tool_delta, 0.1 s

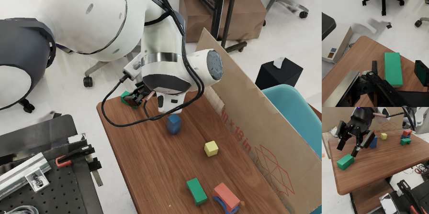R -88 669 609, -61 69 39, 54 0 84, 57. Camera 727, 0 77 64, 100 0 0

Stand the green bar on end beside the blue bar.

R496499498499498501499
